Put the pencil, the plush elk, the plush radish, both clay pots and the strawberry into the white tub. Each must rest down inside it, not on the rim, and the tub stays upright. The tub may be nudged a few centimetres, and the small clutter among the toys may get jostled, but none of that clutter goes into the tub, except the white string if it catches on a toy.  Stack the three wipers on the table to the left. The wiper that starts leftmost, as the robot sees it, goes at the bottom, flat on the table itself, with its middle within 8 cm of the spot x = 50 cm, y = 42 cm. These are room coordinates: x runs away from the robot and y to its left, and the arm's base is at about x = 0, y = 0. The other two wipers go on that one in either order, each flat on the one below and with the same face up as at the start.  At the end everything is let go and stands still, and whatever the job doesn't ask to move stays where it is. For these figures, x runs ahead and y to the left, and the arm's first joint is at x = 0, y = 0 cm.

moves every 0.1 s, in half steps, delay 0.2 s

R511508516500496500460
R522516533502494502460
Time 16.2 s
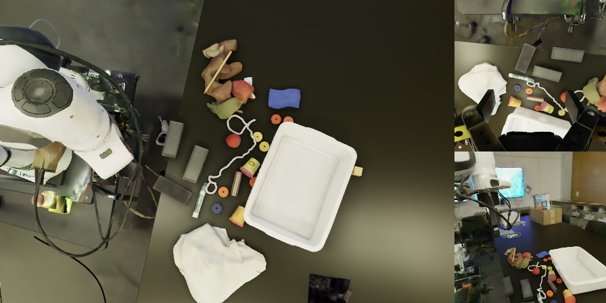C582 R438688273500600490488490401087e323593292

R549536570504486501460
R573554601507478503460
R594566627509470506460
R607574641512466508470
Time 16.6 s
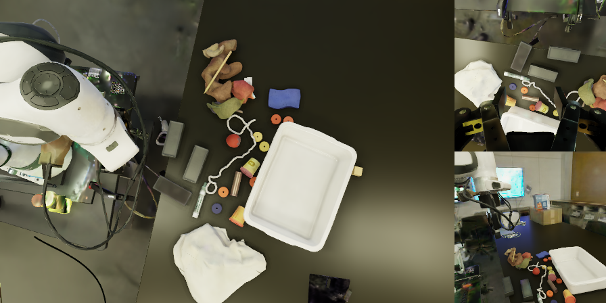C582 R442691280501600491495491401053e328590290

R614578648514462512480
R619580649516458511490
R621582649519452513500
R623582650519450513500
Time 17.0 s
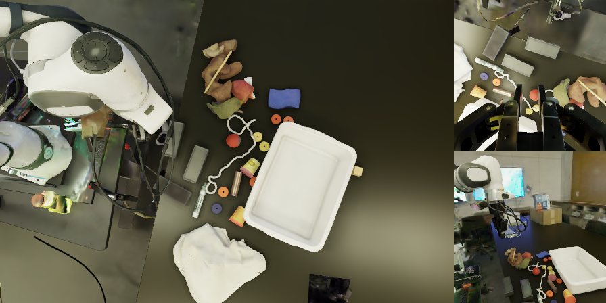C582 R453700297500600495511495401022e345585288

R625582650519448513500
R625584652519448513500
R626584654521448513500
R626584654521448513500
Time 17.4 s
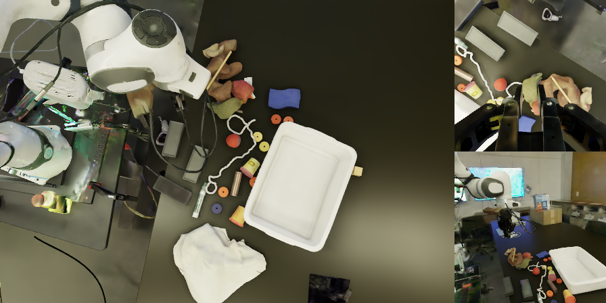C582 R469713321495600502538504408022e376586290

R626584654520448511500
R626586654518448509500
R623590650516450509500
R618594647514452510500
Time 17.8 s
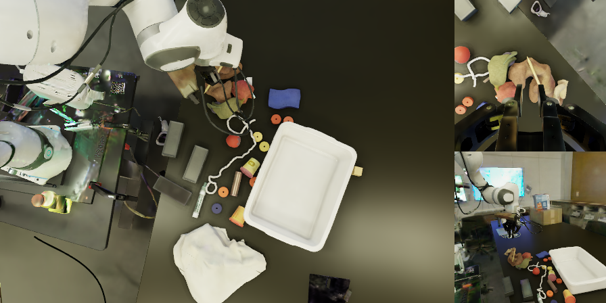C582 R484724343489599509560514421022e401595294

R609608639512456510500
R600620634512458510500
R577628608510468508500
R557632587507476507500
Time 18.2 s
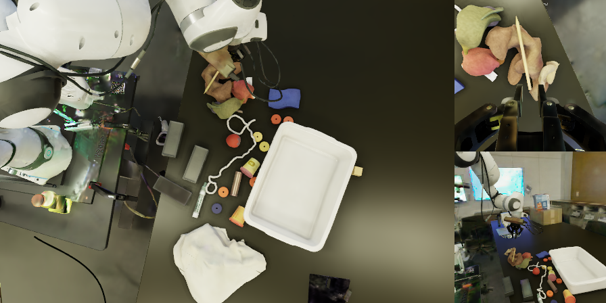C582 R496736361484598512574520436022e418610300

R536610554505484503500
R524584532502490502500
R521544516500494500500
R522516508
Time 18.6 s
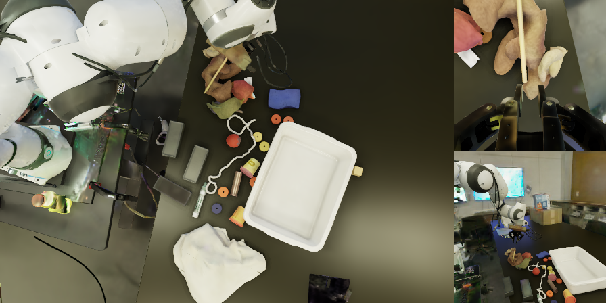C582 R501754374479597514580525445022e430628306

R521500504
R516496501
R512496498
R508500497
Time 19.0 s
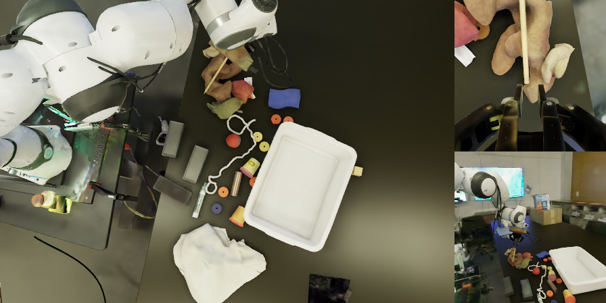C582 R502758375479597514580525446022e432633307

R504502497
R502504498
hold
hold
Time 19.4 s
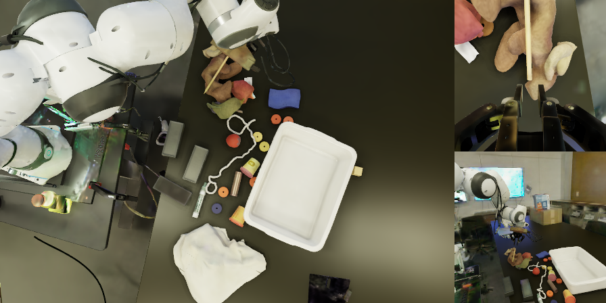C582 R504758375480597514581524447022e432634308

hold
hold
hold
R494514503
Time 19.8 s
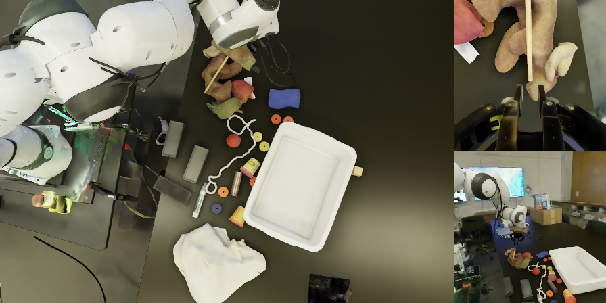C582 R504759375480597513581524447022e432635308

R491530504
R489542506
R489548508
R496546511
R500540510
R502530510
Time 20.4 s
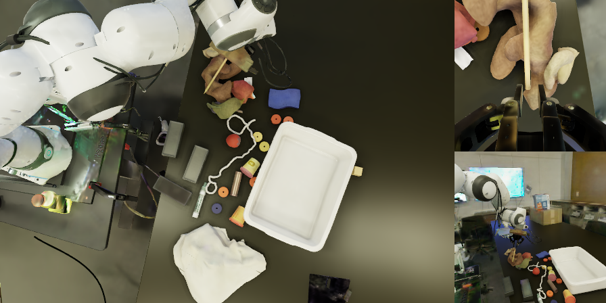C582 R501764375478597512581525447022e433637309

R504524509
R506514509
R507508507
R509506506
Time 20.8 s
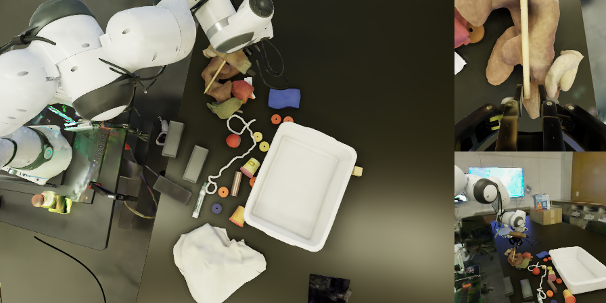C582 R500768376478597512581525447022e434639310

R509504506
R507504505
R507504505
R505504503
R502502502
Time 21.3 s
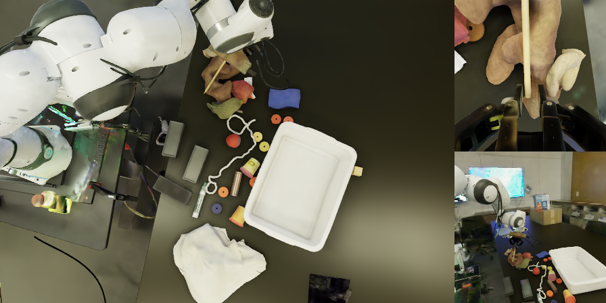C582 R501768376478597512581525447022e434640310

R500502502
hold
hold
hold
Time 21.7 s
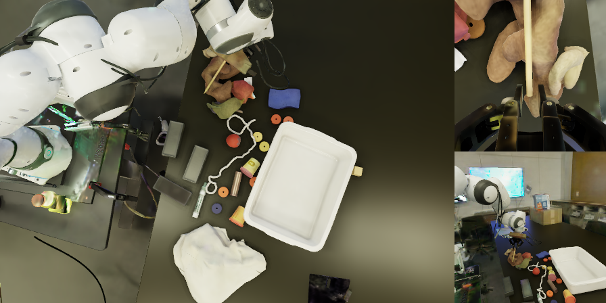C582 R501769377480597513581524447022e434640310

R498498498500500500478
R498498498500500500478
R498498498500500500482
R498498498500500502492
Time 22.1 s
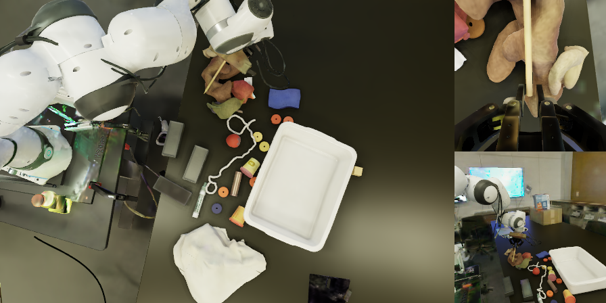C582 R501769377480597513581524447008e434640310

R501478496500500502493
R505458493500500502493
R525420469498500498493
R541386446495502497493
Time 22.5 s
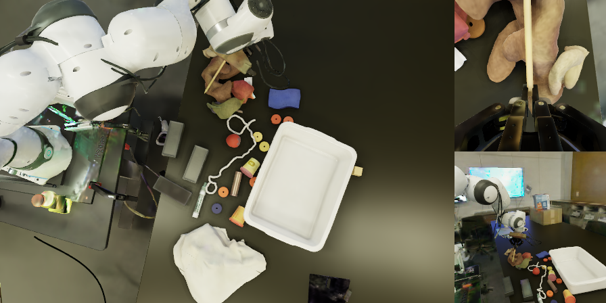C582 R502769377480597513581524447007e434639310

R559384402491502494493
R571398367486502492493
R575434342482500489493
R573466332481500487493
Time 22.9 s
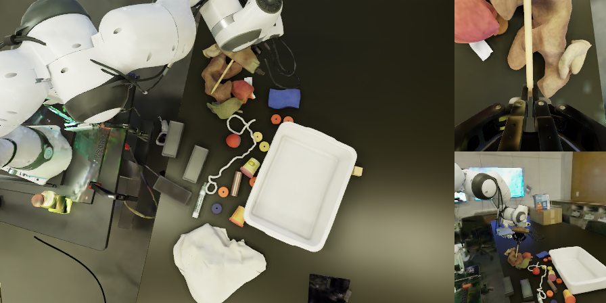C582 R510756370485598512581519445007e433634307

R571486331479498487493
R572494335479498486493
R577496340481498483493
R584492345480498481493
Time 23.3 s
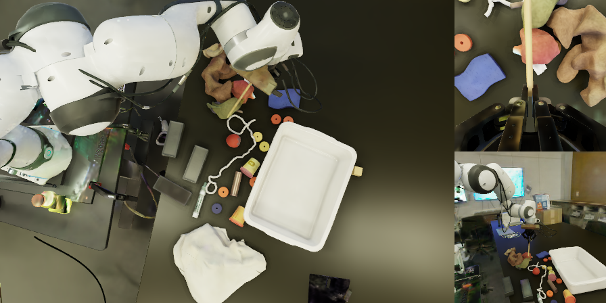C582 R524751345493600502580507441007e433630301

R586492346480498479493
R592490345480498479493
R594494347480496481493
R598498348482498481493
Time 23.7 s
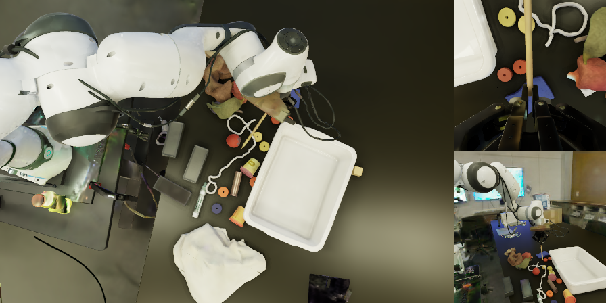C582 R538750317505599488579489439007e434631296

R601516350483496483493
R603532351485496482493
R594574371487496486493
R587608389488496488493
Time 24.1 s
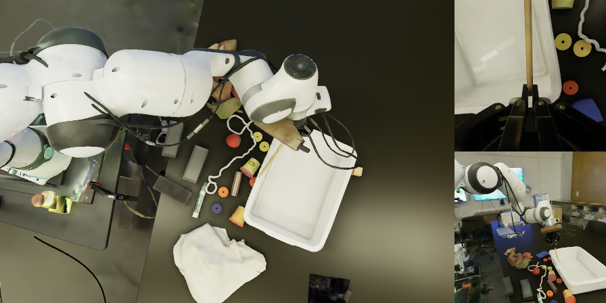C582 R549749296513597479576477440007e436634292

R568634427492496491493
R555646457495494495493
R543630480499494496493
R537606489500494498493
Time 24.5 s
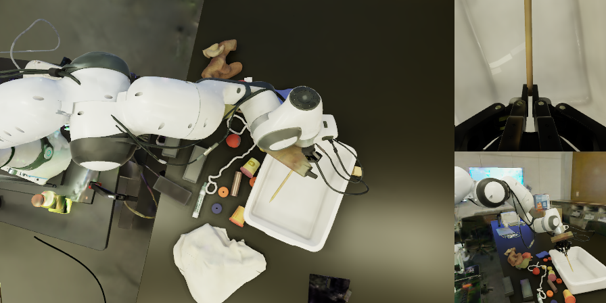C582 R558763280518595473574469440007e440648288

R533574492500494498493
R529552491
R523530490
R517514491
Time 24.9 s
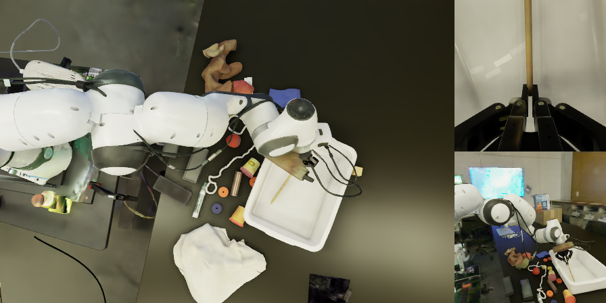C582 R561780279520594473574468441007e442666288

R510506490
R506502491
R503502491
R501502492
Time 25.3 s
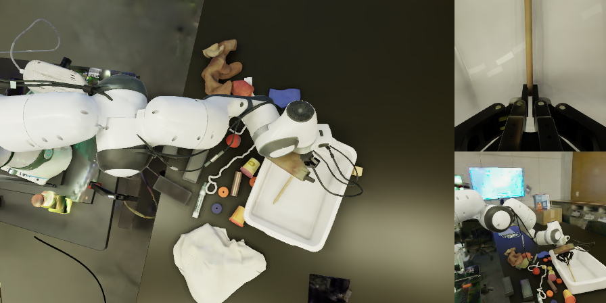C582 R563781278521594473574467442007e442671287

R501504494
R500504498
R498504502
R499504506
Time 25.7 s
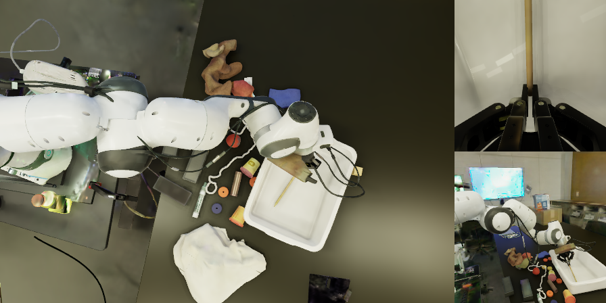C582 R563781277520594472575467443007e442672287

R499502506
R499500504
hold
hold
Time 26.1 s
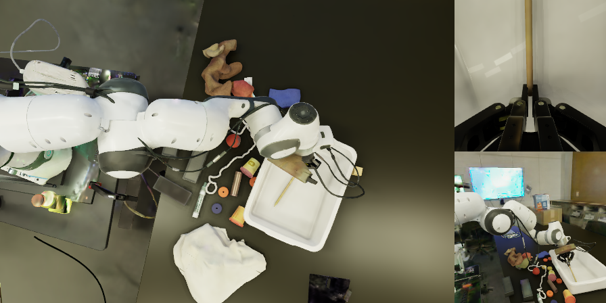C582 R563782277520594473576468443007e442673287

hold
R498498500500500500540
R498498500500500500540
R498498500500500500540
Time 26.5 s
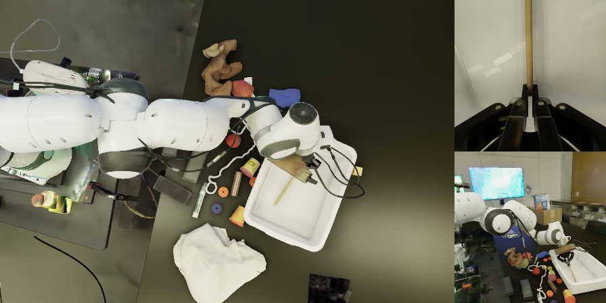C582 R563782277520594473575468443008e442674287

R498498500500500500540
R498498500500500500540
R498498500500500500540
R498498500500500500539
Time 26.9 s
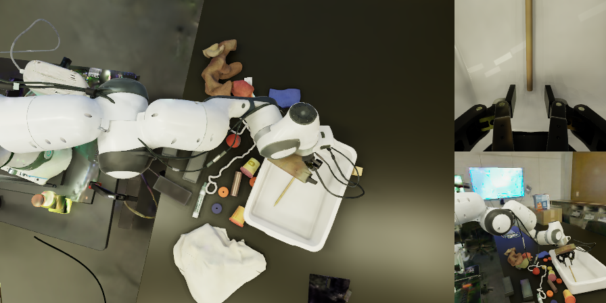C582 R563782277520594473575468443049e442674287

R498498500500500500529
R498498500500500500519
R498498500500500500510
hold
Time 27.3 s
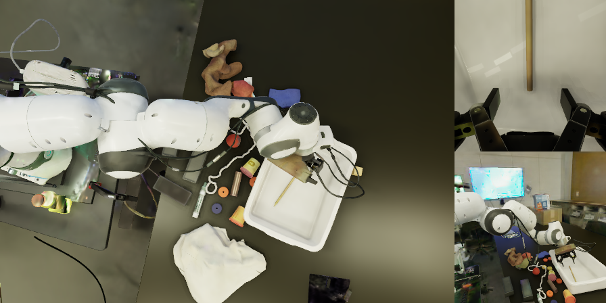C582 R563782277520594473575468443082e442674287

hold
hold
hold
hold
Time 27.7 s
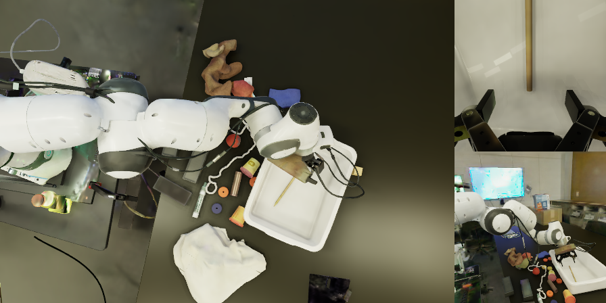C582 R563782277519594473576468443087e442673287

hold
hold
R500478502
R499456504
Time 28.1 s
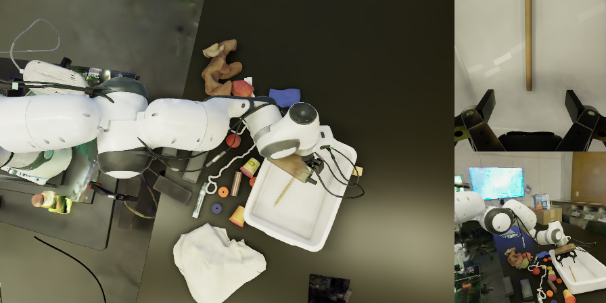C582 R563782277519594474576468443087e442672287

R494404509
R486360513
R460336538501500504500
R431330559503500506500
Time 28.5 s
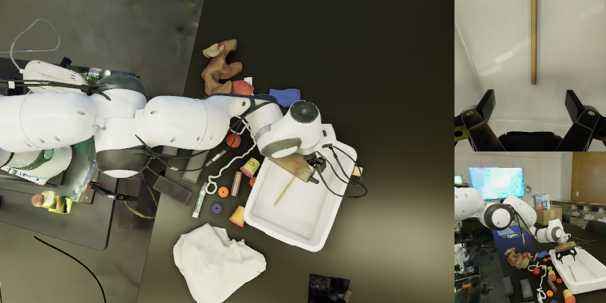C582 R565773278521594474575468443087e442663288

R391370593506500511500
R361410617506500513500
R341454631509500515500
R337482633509500515500
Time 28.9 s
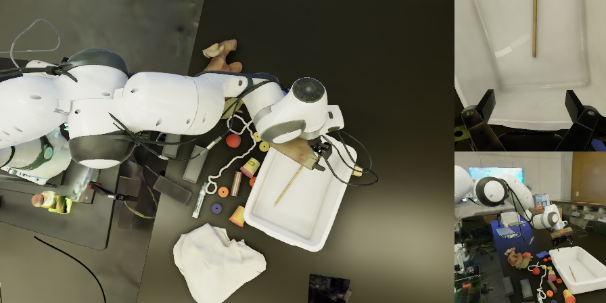C582 R559752288520595478577470443087e439643290

R342494628510500512500
R350496625510500512500
R358492623512502510500
R364490624514502510500
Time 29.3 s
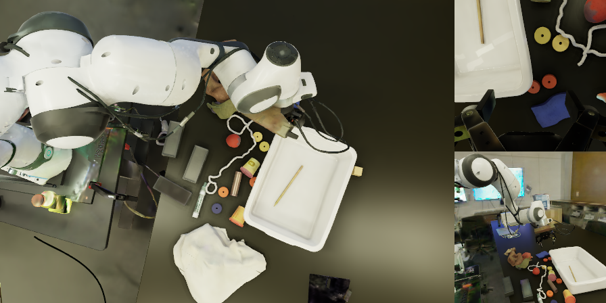C582 R537749311513598483580480444087e431625296

R367488628514502510500
R371488627514502510500
R375490628514502510500
R379494630514502508500
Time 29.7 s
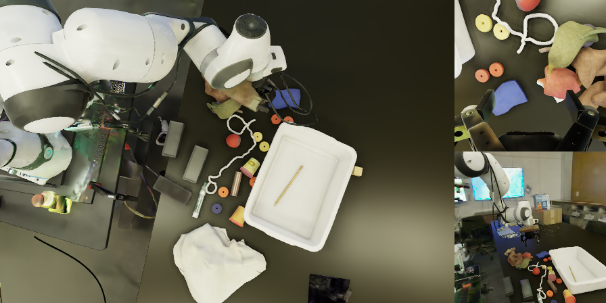C582 R516750333507599490583489445087e424616300

R388520624512504508500
R396548619511504506500
R426584587509506504500
R458610558507506503500
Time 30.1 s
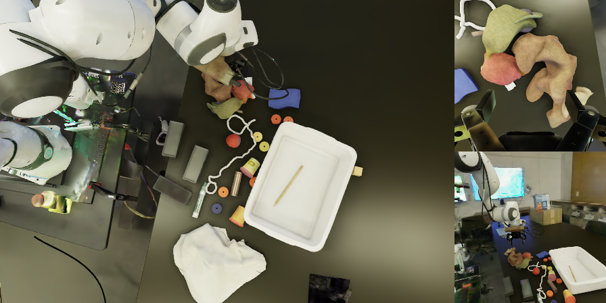C582 R495751354501600497585497447087e419612304

R493608530504508501500
R519596513502508500500
R533564504499506496500
R543536504499506496500
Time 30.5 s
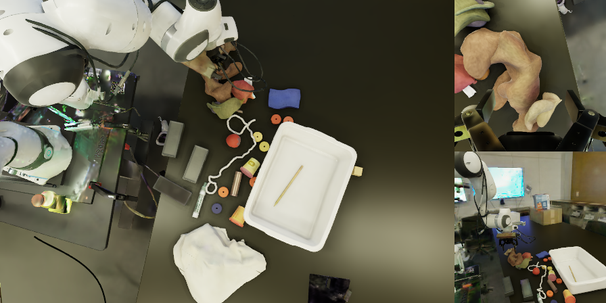C582 R482763363498600500585502447087e421616309

R544516508499504494500
R542508509499504494500
R540508509497504494500
R538510507497504494500
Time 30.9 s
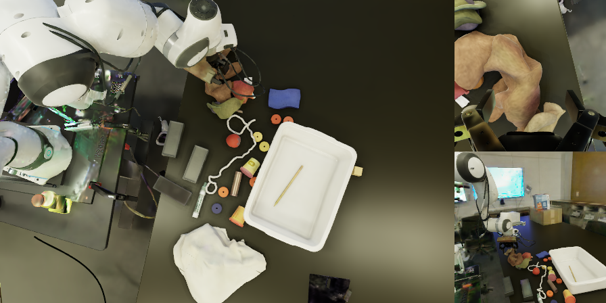C582 R482768362497600501584503446087e423619310

R534510506
R525508506
R517504503
R510500500
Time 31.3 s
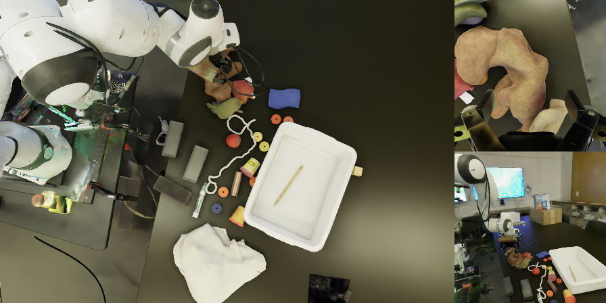C582 R485769363500600500584501445087e424621311

R502498500
R498496498
R495496497
R495496497
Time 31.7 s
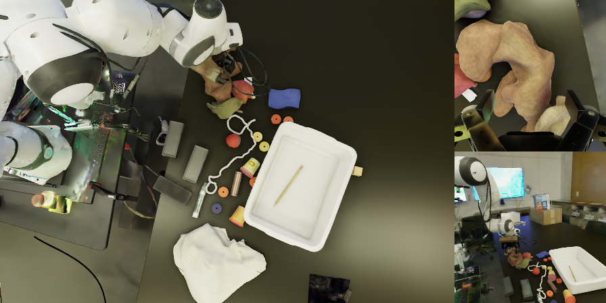C582 R488770364500600500583500445087e424622312

R495496497
R496496499
R498496498
R498496498
R498496498
R498496498
R498496498
R498496498
R496496499
R496498499
R496498499
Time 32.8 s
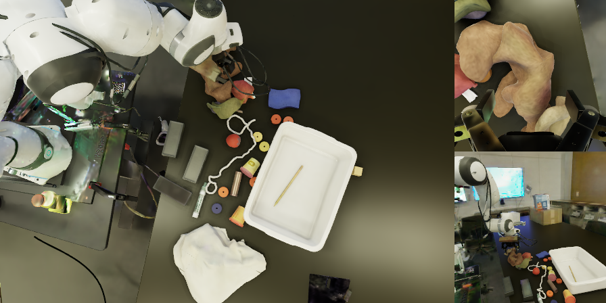C582 R488770364500600500583500445087e424622312

R496500499
R496500499
hold
hold
hold
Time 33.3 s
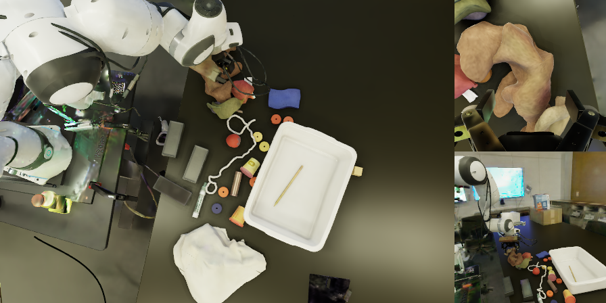C582 R487769363500600500583500445087e424622312

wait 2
R500518502
R500532502
R502544502
R505550503
R509552504
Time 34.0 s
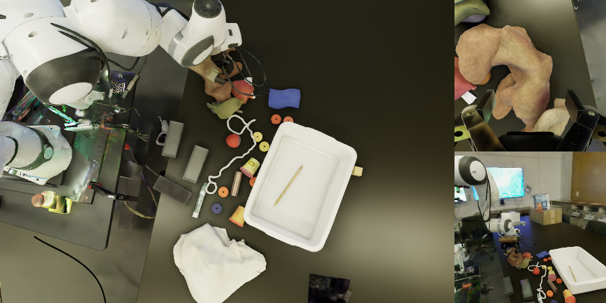C582 R486770363499600499583500445087e424622312

R514548508
R518542509
R520540511
R523538512
